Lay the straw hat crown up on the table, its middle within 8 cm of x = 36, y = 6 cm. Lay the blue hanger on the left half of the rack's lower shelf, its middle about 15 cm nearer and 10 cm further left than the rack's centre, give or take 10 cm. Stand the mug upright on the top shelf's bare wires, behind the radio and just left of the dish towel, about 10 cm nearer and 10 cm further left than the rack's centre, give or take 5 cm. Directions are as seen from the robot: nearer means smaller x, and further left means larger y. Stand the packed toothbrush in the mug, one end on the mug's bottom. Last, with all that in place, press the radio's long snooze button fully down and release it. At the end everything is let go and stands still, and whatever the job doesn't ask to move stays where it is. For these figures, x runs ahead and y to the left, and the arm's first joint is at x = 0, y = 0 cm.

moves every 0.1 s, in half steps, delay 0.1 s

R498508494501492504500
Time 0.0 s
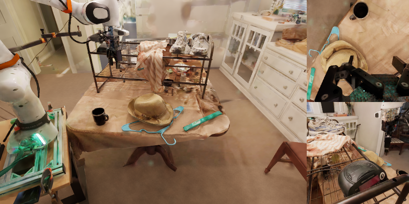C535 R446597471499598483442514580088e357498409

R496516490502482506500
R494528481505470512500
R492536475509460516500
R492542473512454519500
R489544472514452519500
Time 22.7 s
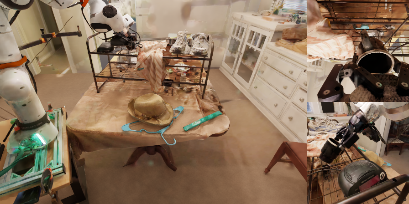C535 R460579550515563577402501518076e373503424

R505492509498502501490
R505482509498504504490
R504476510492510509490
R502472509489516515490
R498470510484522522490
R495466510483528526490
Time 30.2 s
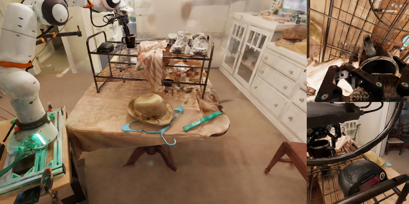C535 R460581558523597502482503598088e384521453

R505484506
R504488505
R503494503
hold
hold
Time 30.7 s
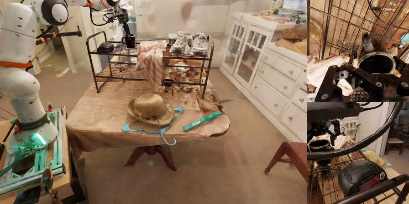C535 R460579559524597503482501598088e384520452

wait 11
R498490501
R494478502
R489456502
R483434499
R476420479500500506500
R472412458501502510500
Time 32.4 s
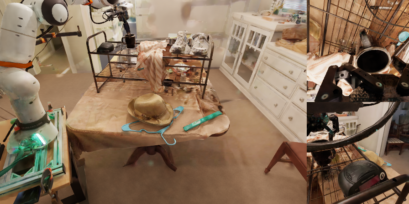C535 R460573560525597505482499598088e384519451

R475432429503504516500
R479454407506504524500
R484476400506502524500
R486500390505502527500
R483514390505502527500
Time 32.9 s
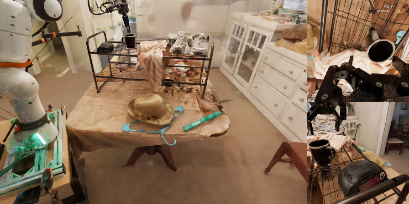C535 R461564548516598509487493599088e383514444

R481522400506500524500
R485528401507500523500
R486532403509500522500
R487530410507502520500
R490534407507502520460
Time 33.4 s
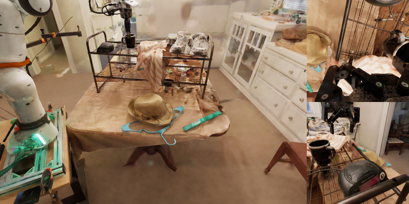C535 R462569534503599512491489599088e382509434

R493536407509502522460
R493534413509502519460
R496536413509502519461
R496538413509502519470
R494534420510502518479
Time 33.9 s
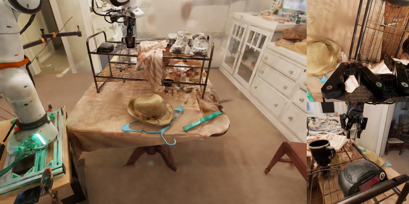C535 R465577518492599515497485599054e381506428

R495536419510502518488
R497538418510502518500
R495536425510502515500
R496538423510502515500
R496540423510504515500
